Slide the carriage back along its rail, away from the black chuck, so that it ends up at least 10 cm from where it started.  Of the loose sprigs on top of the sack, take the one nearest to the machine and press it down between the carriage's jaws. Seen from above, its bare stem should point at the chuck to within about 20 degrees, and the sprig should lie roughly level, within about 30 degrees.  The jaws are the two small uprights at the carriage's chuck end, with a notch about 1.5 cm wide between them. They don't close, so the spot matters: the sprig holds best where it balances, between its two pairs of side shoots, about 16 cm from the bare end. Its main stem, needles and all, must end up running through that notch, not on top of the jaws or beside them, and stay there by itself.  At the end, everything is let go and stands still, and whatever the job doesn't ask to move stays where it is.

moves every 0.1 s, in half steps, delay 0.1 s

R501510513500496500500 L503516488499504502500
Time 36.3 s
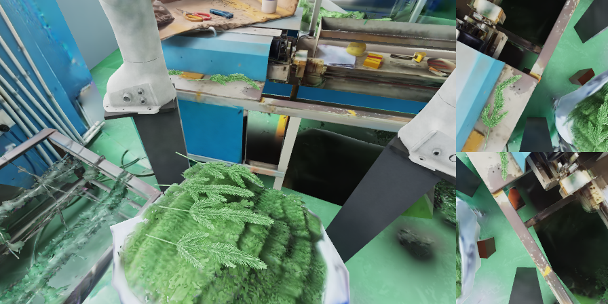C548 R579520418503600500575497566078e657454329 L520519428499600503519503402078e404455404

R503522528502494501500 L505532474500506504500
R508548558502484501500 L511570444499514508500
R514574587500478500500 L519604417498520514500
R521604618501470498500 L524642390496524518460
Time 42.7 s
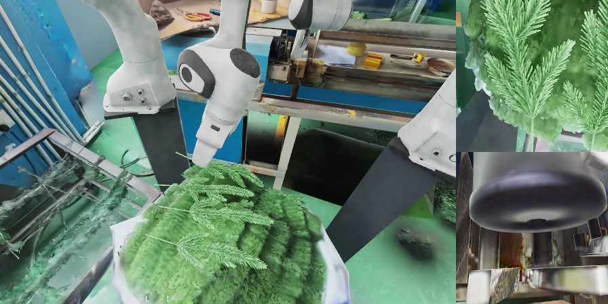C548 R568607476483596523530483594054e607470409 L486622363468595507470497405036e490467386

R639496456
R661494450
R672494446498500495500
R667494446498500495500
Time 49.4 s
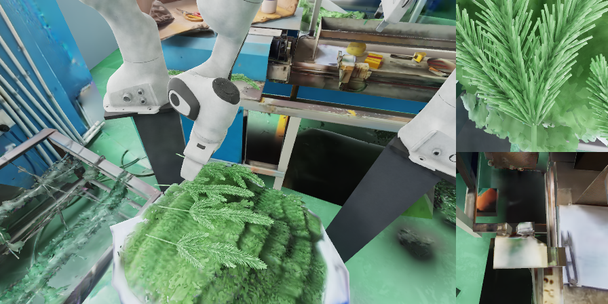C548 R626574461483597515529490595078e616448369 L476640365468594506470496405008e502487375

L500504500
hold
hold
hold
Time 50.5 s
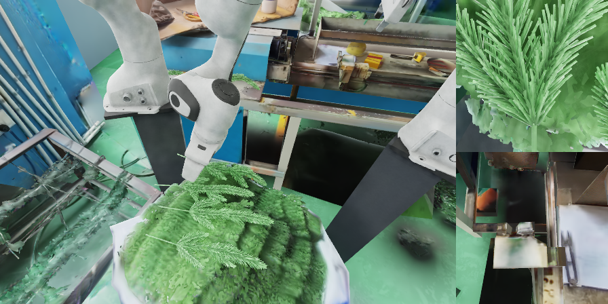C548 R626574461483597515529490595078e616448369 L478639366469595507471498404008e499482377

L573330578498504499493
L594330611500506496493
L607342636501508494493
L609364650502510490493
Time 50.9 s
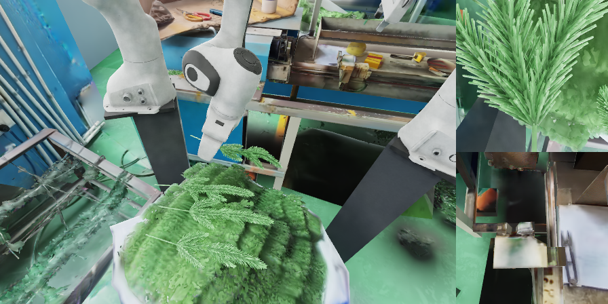C548 R626574461483597515529490595078e616448369 L493621375469595507471497404008e491466392

L609386655502510490493
L607402651501510492493
L605410644502510494493
L611414640502510494493
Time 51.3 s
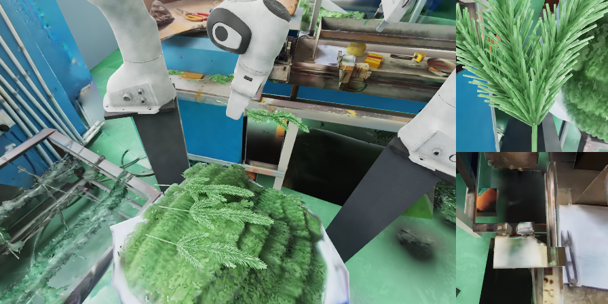C548 R626574461483597515529490595078e616448369 L511607397475597508468500405008e479454406

L617416636502510494493
L620418635502510494493
L619420637502510494493
L621428638502510494493
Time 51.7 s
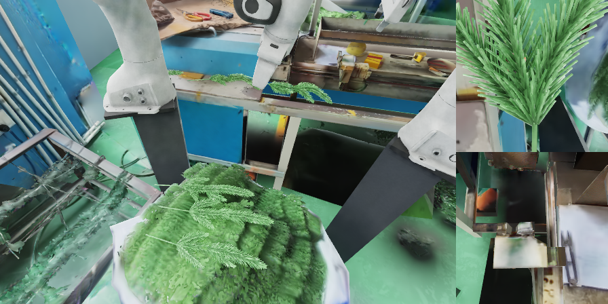C548 R626574461483597515529490595078e616448369 L531597417480598510465502406008e475452413

L620436640502510494493
L622454640502510496493
L626472642501510498493
L630496642501510498493
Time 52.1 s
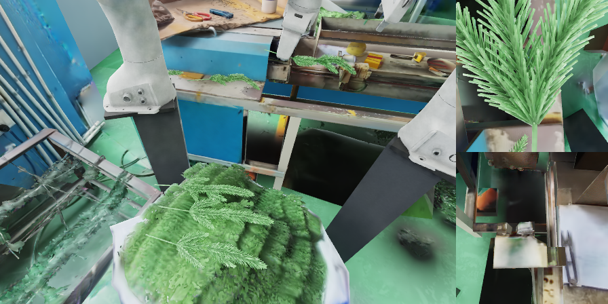C548 R626574461483597515529490595078e616448369 L550587438487598512463506407008e477454418

L635512642500508500493
L636524640500508500493
L637526636498508499493
L596520594497506501493
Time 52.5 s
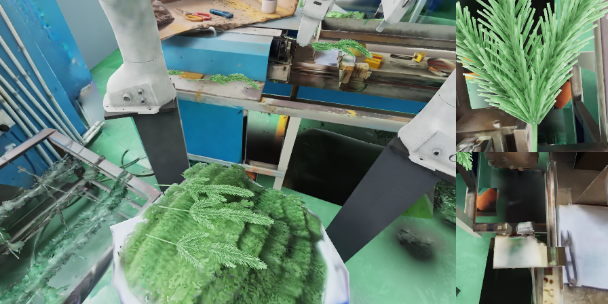C548 R626574461483597515529490595078e616448369 L572589461492598515459511409008e489462424

L557512553494504504493
L523504517494502504493
L505492498492502503493
L497484492492500503493
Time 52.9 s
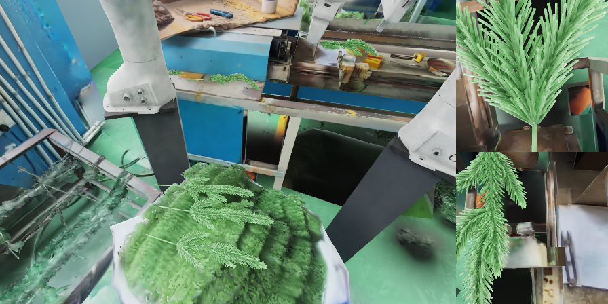C548 R626574461483597515529490595078e616448369 L578592466491598516459511410008e496468427

L494482493492500503493
L495484496495500502493
L494486498
L494488498
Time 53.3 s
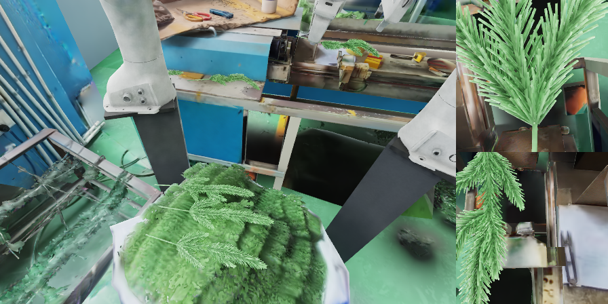C548 R626574461483597515529490595078e616448369 L578591466490599514458508409008e495468427

L494492499
L494496499
L494500499
L494502499
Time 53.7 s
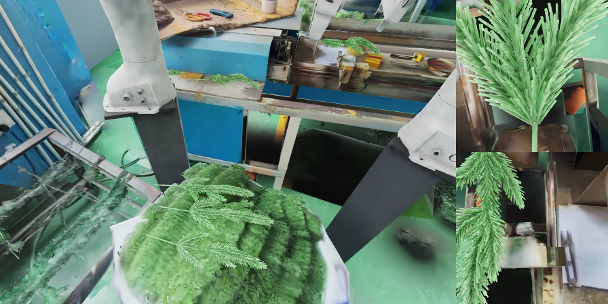C548 R626574461483597515529490595078e616448369 L578589466490599513458508409008e495467427

L494504498
L494502498
hold
hold
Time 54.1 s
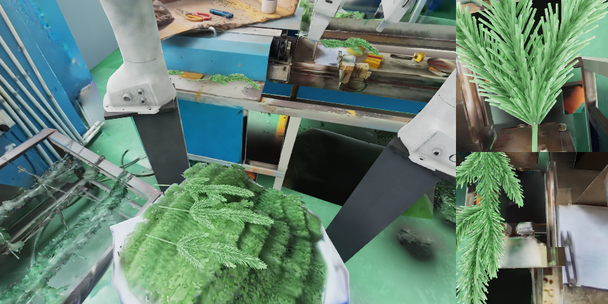C548 R626574461483597515529490595078e616448369 L577590466490599513458507409008e495467428

hold
hold
hold
hold
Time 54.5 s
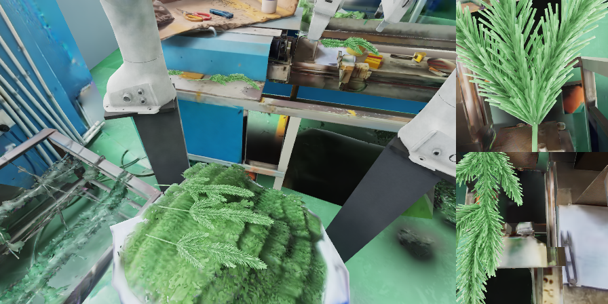C548 R626574461483597515529490595078e616448369 L577589465490599513458507409008e494467428

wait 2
L508508508498498499493
L511514516
L518526528496494500493
L530536537496490500493
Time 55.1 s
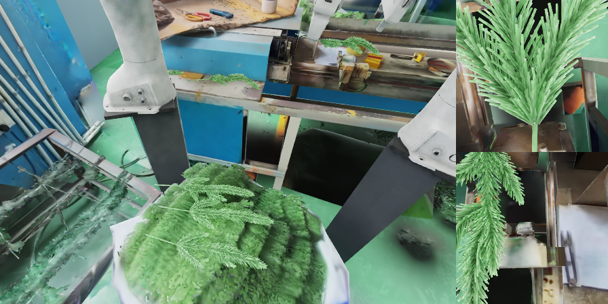C548 R626574461483597515529490595078e616448369 L577589466490599512460507409008e495467428

L535542539496490500493
L540546537496492500493
L536540527497494503493
L532532516
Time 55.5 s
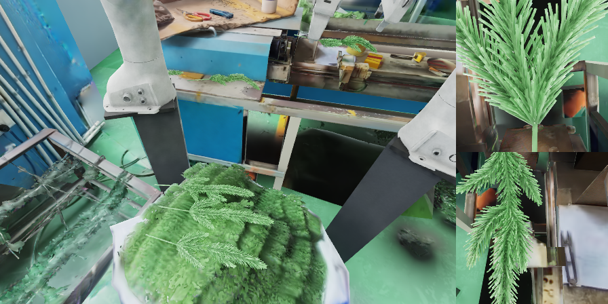C548 R626574461483597515529490595078e616448369 L578593471490599510464506407008e496469430

L526524509
L522518505
L520514504
L517514505
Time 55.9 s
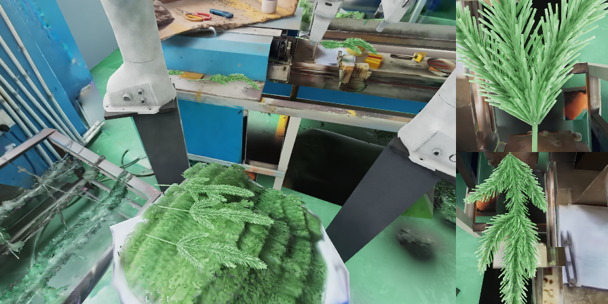C548 R626574461483597515529490595078e616448369 L580594472490599510464506407008e498472431

L515512505
L512510503
L507506503
L504502502
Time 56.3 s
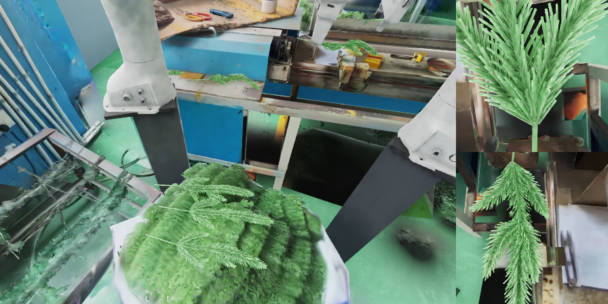C548 R626574461483597515529490595078e615448369 L582596472489599509465505407008e500473432

hold
L498494499
L496494500
L496496500
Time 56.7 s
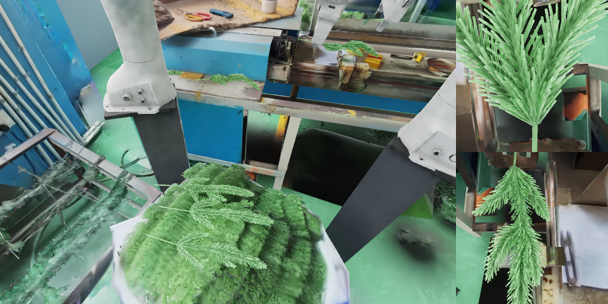C548 R626574461483597515529490595078e615448369 L582596472489599509464505407008e501474432

L496496498
L496496498
L496496498
L496496498
L496496498
L496504498501504498493
L498512499
L500518500501506498493
L503524499
L504530495
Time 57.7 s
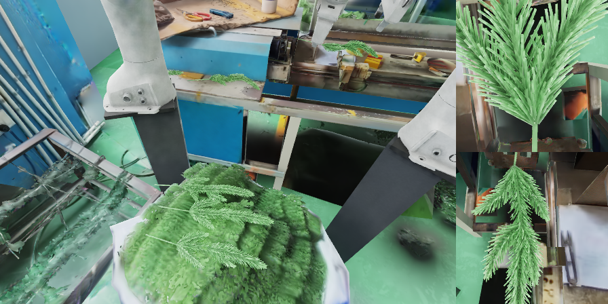C548 R626574461483597515529490595078e615448369 L582596472489599509463504407008e501475432

L507536494
L511540496
L512542497
L513538499503502499493
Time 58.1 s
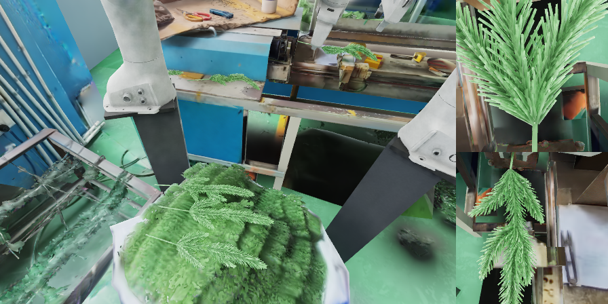C548 R626574461483597515529490595078e615448369 L582599471488599508462503408008e501475432

L513534501504502502493
L514532502504502506493
L513532501507502509493
L513530501507502509493
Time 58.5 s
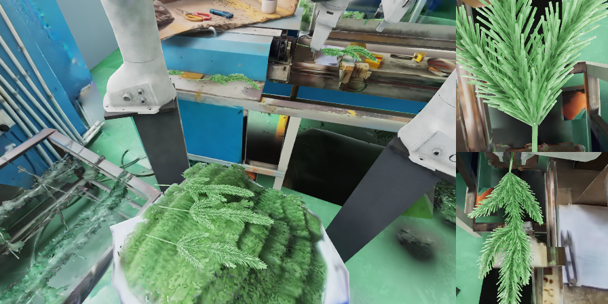C548 R626574461483597515529490595078e615448369 L582601471487599508462502408008e502477432

L513530501508502508493
L513528501507502505493
L511526500507502505493
L510524502507502505493
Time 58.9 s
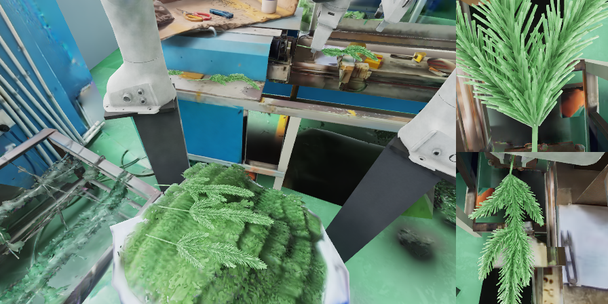C548 R626574461483597515529490595078e615448369 L582601471485599508462502408008e504478432

L508522501507502503493
L506516501506500502493
L503508499
hold
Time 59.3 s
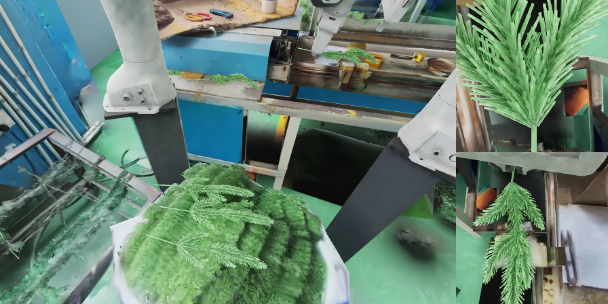C548 R626574461483597515529490595078e615448369 L584605471484598511461504408008e505480432

L497496501
L497494501
L497494501
L497494501
L497494501
L497494501
L497494501
L497494501
L497494501
L497494501500500500529
L497494501500500500529
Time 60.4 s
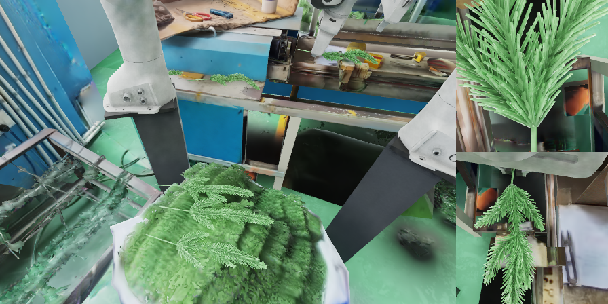C548 R626574461483597515529490595078e615448369 L584605471484598511461504408011e506481432

L497494501500500500526
L497494501
L497496501
L496496500
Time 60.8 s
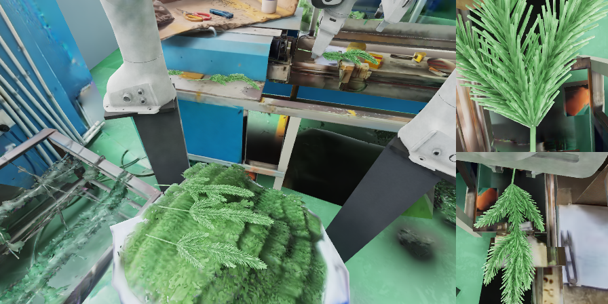C548 R626574461483597515529490595078e615448369 L584604471484598511461504408035e506481432

L496498500
L496500500
L496502500
L493488501
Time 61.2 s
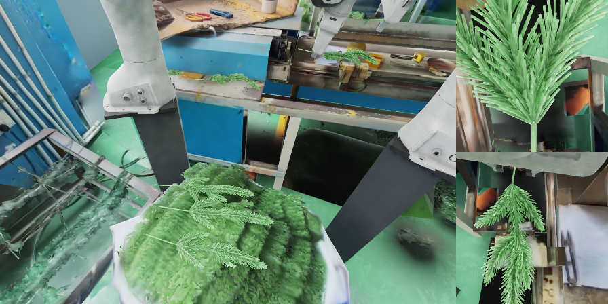C548 R626574461483597515529490595078e615448369 L584604471484598511461504408035e505480432

L490474502
L478448506
L466426507
L452414510
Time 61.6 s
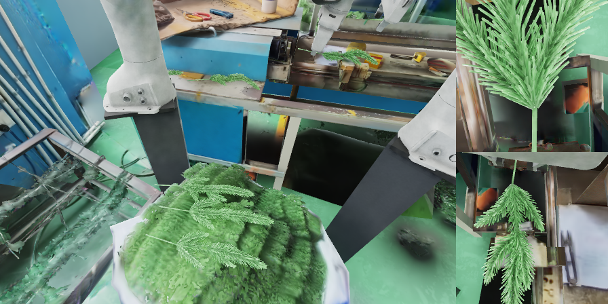C548 R626574461483597515529490595078e615448369 L581598472483598511462504408035e501475431

L442408514
L445424511
L450440509
L468466503
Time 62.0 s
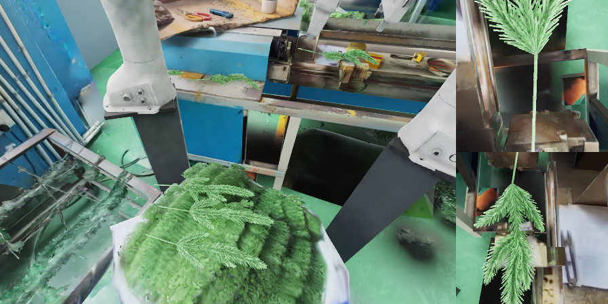C548 R626574461483597515529490595078e615448369 L575587474484598511463505407035e495468431

L483488499
L494500499
L500506500
L504506502
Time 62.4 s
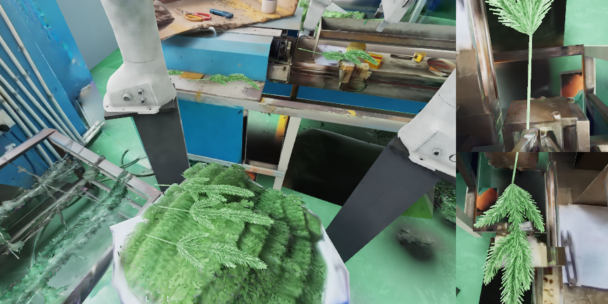C548 R626574461483597515529490595078e615448369 L572585474483598511463504407035e492465430

L506504502
L506504502
L506504502
L506504502
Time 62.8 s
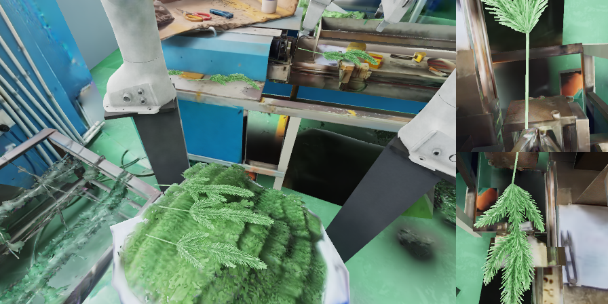C548 R626574461483597515529490595078e615448369 L572585474483598511461504408035e492465430

L506504502
L506504501
L506504501
L507504499
L506504501
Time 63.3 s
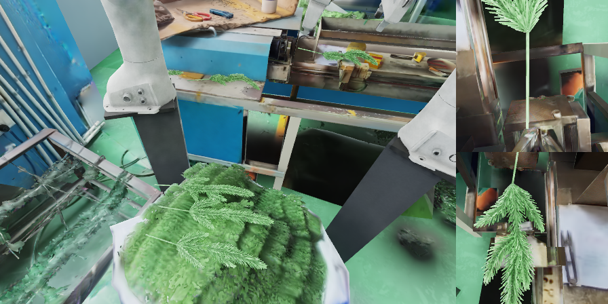C548 R626574461483597515529490595078e615448369 L572585474484598511461504408035e492465430

L504504500
L504504500
L504504500
L504502500
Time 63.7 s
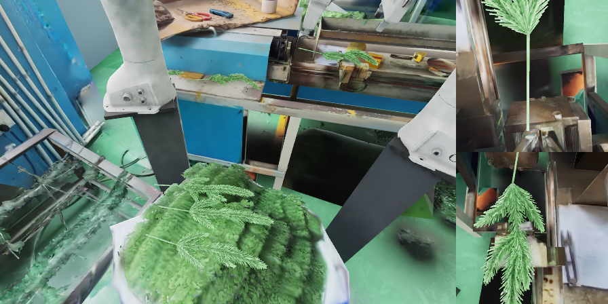C548 R626574461483597515529490595078e615448369 L572585474484598511461504408035e492465430

hold
hold
hold
hold
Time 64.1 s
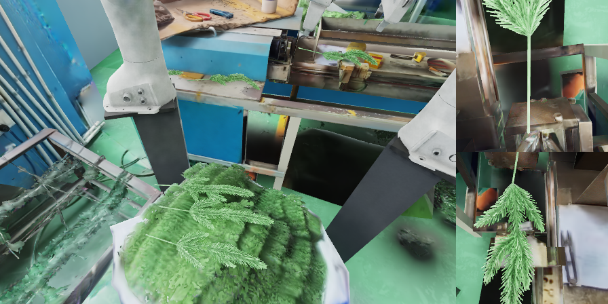C548 R626574461483597515529490595078e615448369 L573585474484598511461504408035e493466430

hold
hold
hold
hold
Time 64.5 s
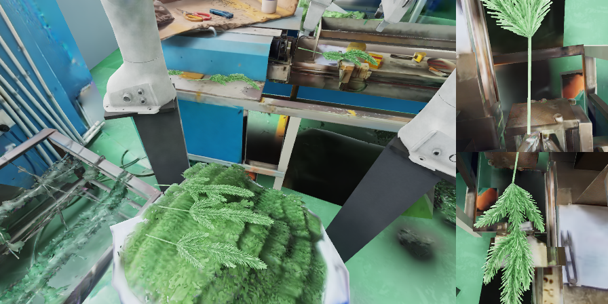C548 R626574461483597515529490595078e615448369 L573585474484598511461504408035e493466430

done
